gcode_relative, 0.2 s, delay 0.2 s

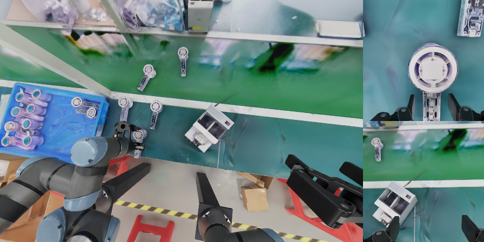R 379 -352 418, 47 1 -88, 1 -100 0, 88. L 314 131 40, 0 0 -100, 1 -100 0, 51. Camera 387 -126 654, 13 8 -99, 15 -99 -7

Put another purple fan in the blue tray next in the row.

T2 G91 G1 X-0.6 Y0.5 Z-0.8 A0.0 B-0.1 C-0.5 S10.6
